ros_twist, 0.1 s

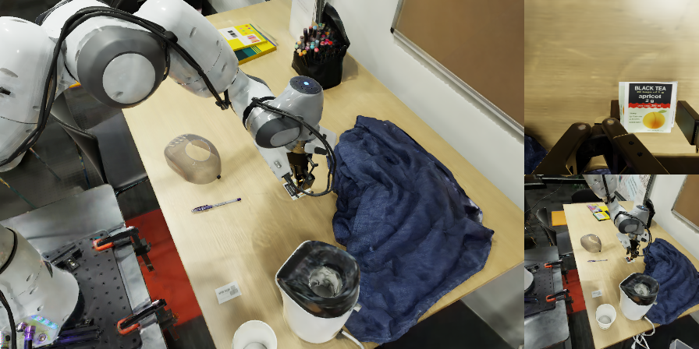R 654 65 48, -1 0 -100, 2 100 0, 56. Camera 261 -475 904, 30 55 -78, 88 -47 0

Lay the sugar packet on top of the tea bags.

twist: {linear: {x: -0.128, y: -0.080, z: -0.004}, angular: {x: 0.00, y: 0.00, z: 0.00}}
gripper: {position: 0.056}
